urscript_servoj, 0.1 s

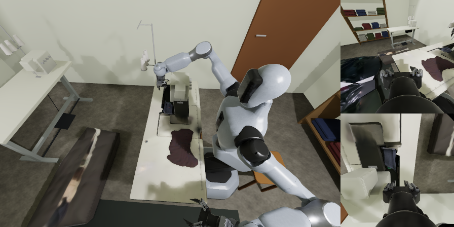R joints -116 -44 58 74 24 -13 -70, 525 -495 196, 2 -25 -97, 100 0 2, 38. L joints 134 -53 -110 -123 -51 34 49, 294 448 286, 74 -30 -60, -37 -93 1, 90. Camera 378 507 1152, 4 -60 -80, -100 -7 0
servoj([-2.0271, -0.7617, 1.0148, 1.2970, 0.4266, -0.2243, -1.2190]) # right
rq_move(146) # right
servoj([2.3301, -0.9179, -1.9226, -2.1550, -0.8896, 0.5992, 0.8620]) # left
rq_move(0) # left

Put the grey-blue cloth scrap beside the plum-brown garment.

servoj([-2.1208, -0.8055, 1.0416, 1.2431, 0.4819, -0.1995, -1.2404]) # right
rq_move(163) # right
